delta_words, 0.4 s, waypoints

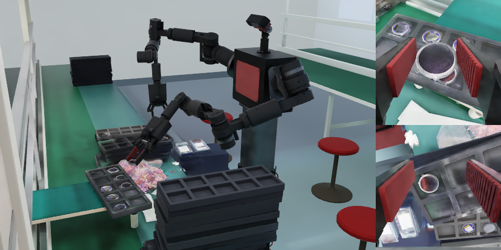R -157 723 2036, 3 100 1, -99 3 -11, 55. L -228 700 1495, -54 57 -62, -76 -1 65, 44. Camera 970, 0 34 94, 100 0 0

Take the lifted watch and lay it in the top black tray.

R right 0 open 1 L left 23 down 36 away 79 tipaway 2 cw 21 tipright 5 close 5
